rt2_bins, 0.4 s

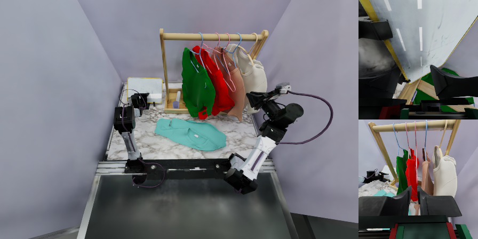R 269 -322 435, 91 40 10, 40 -92 -2, 20. L 553 299 47, 89 -6 -45, 45 -2 89, 88. Camera -165 44 952, 49 -1 -87, -2 -100 0

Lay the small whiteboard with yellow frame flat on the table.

0 128 128 128 128 128 128 197 128 128 129 128 127 128 5
